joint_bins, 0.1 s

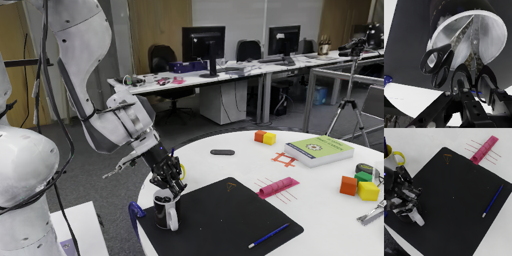R joints 38 -3 -23 -159 -77 151 145, 397 52 128, 36 -39 -85, 84 53 12, 22. Camera 123 -586 615, 42 82 -37, 88 -47 -3

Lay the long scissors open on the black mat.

128 128 128 128 128 128 128 63
